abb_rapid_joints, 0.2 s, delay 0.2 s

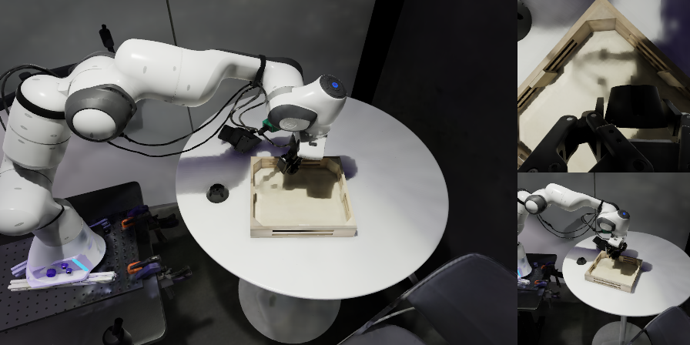R joints -7 35 -3 -79 16 105 54, 678 -54 95, -11 25 -96, 93 36 -1, 61. Camera 341 -648 837, 24 61 -75, 93 -36 0
MoveAbsJ [-6.9,34.6,-3.3,-79.5,16.2,104.7,53.8], vmax, fine, tool0;
g_MoveTo 60.8;

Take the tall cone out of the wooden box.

MoveAbsJ [-2.2,37.6,-1.8,-71.5,15.2,100.2,56.1], vmax, fine, tool0;
g_MoveTo 21.1;
